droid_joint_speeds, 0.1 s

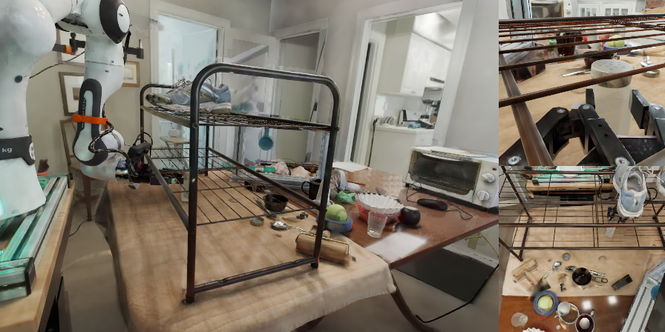R joints 59 56 4 -121 -90 90 -3, 415 250 83, 88 -47 -8, -48 -88 -2, 41. Camera 201 -661 358, 45 86 -23, 89 -45 7

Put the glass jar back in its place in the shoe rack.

[0.02, -0.04, -0.07, -0.10, -0.26, 0.08, 0.06, 0.99]
